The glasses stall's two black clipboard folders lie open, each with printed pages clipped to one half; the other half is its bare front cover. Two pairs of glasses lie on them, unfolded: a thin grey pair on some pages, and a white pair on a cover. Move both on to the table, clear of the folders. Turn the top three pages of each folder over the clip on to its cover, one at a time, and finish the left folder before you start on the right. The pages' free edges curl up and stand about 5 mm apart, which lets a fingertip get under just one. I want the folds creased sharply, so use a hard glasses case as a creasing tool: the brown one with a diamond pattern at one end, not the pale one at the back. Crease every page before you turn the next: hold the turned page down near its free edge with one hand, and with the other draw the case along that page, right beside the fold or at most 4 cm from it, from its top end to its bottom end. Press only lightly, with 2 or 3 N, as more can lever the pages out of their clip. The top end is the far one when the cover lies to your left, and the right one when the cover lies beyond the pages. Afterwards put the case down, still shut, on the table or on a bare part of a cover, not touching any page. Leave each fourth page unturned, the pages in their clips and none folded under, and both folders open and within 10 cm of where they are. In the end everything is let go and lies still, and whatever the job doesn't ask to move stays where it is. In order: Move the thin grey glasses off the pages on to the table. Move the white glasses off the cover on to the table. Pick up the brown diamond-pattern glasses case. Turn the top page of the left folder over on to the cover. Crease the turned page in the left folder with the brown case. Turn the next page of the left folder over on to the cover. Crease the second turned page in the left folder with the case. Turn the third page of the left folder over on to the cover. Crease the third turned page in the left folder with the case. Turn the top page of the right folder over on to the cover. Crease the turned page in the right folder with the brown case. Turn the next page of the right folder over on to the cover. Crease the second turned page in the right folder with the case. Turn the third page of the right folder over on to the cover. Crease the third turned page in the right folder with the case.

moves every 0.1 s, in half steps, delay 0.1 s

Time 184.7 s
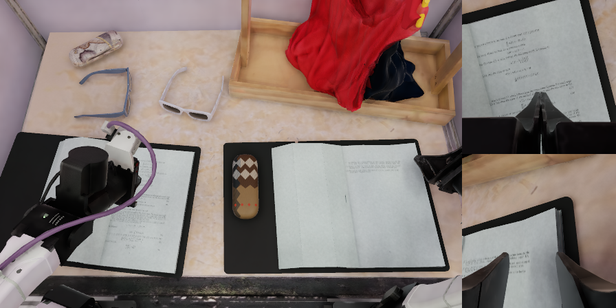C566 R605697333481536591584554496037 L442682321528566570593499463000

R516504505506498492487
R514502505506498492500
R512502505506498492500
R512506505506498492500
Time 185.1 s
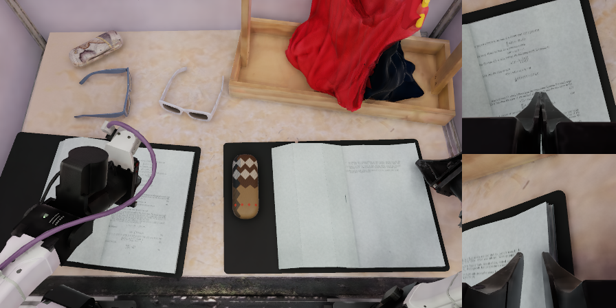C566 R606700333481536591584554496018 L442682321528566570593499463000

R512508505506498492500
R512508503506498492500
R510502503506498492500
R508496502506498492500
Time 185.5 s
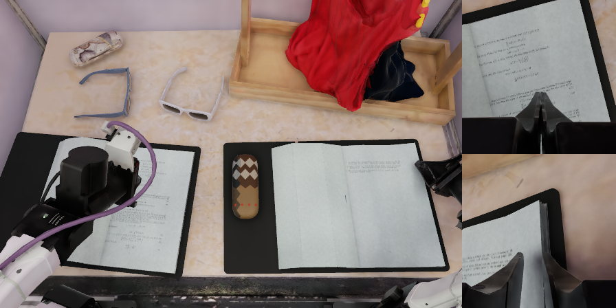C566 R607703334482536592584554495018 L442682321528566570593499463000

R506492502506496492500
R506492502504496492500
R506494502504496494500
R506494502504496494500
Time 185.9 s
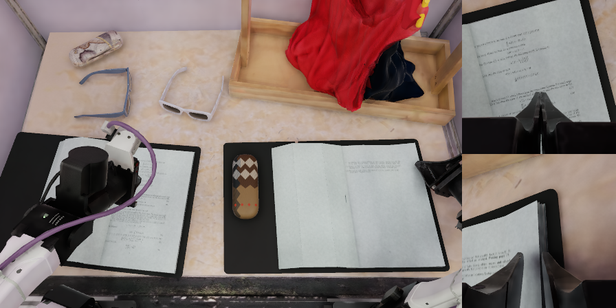C566 R607703334482535592584554496018 L442682321528566570593499463000

R504494502504496494500
R504494502504496496500
R502494502
R502494504
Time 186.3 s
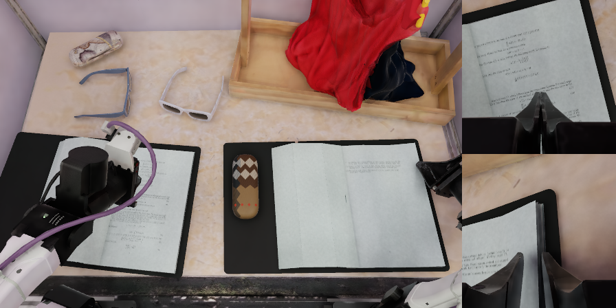C566 R607703333482535592585552497018 L442682321528566570593499463000

R502494504
R502494504
R504494504
R504496504
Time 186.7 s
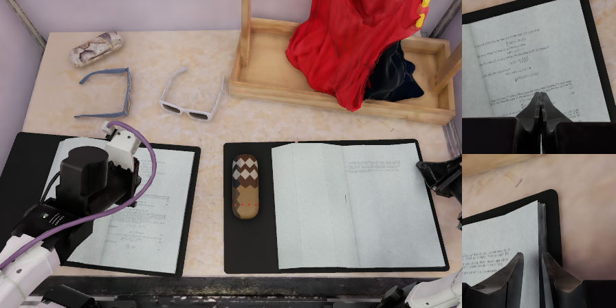C566 R607702333481534592585552498018 L442682321528566570593499463000

R502498502
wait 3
R492502504
R484502507500496500500
R478502509498494500500
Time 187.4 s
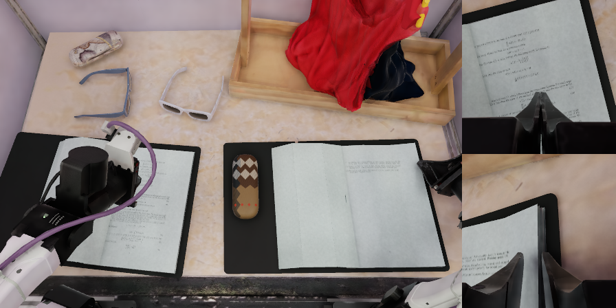C566 R608702334481534592586551499018 L442682321528566570593499463000

R474504509498494502500
R474504509498494502500
R482504505
R482498503486496507500
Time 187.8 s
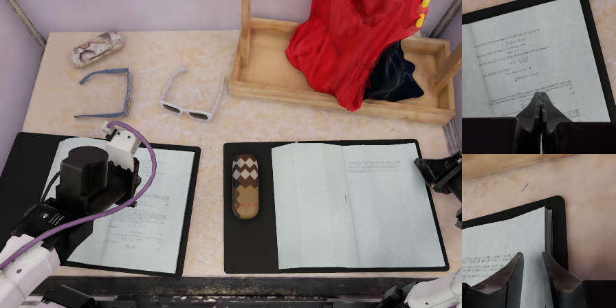C566 R606701335479533592586551501018 L442682321528566570593499463000

R478494503473492513500
R468494504463486516500
R458494500457482518500
R450504489453480520500
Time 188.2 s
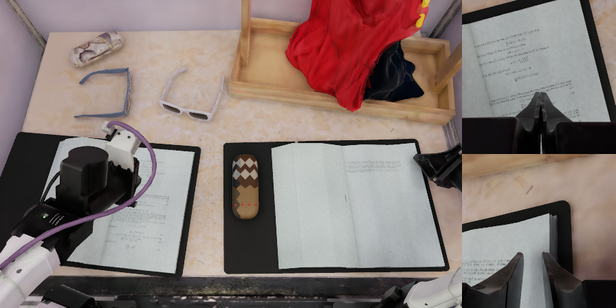C566 R605700338474539588584554502018 L442682321528566570593499463000

R443516481451478521500
R439522475455482520500
R441528471461486516500
R446536469465490514500
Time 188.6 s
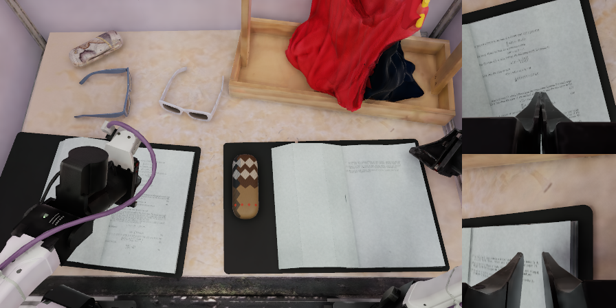C566 R601697340462549579581559502018 L442682321528566570593499463000

R459532472471492511500
R467522480478494507500
R471514486482494505500
R469510488484496505500
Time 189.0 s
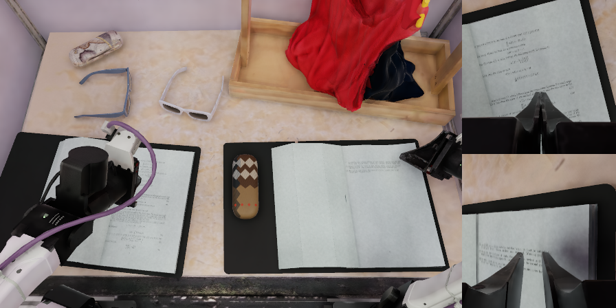C566 R596700338457554573578563500018 L442682321528566570593499463000

R471508488484496503500
R477508489486498503500
R483508489488498501500
R487506489490500501500
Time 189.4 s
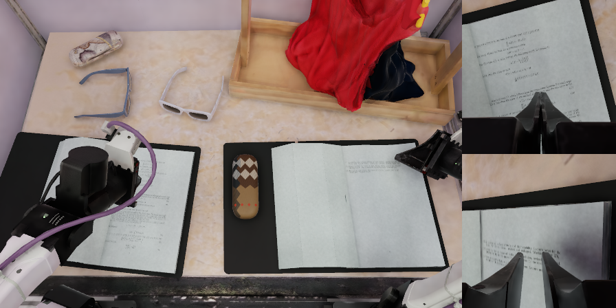C566 R593701337455555570577564500018 L442682321528566570593499463000

R488506491490500501500
R488506491490500501500
R488506491490500501500
R490504491492500502500
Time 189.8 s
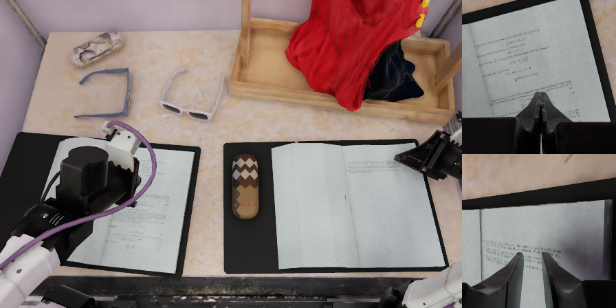C566 R593701337455556569577564499018 L442682321528566570593499463000

R494502494494500502500
R498498496
hold
hold
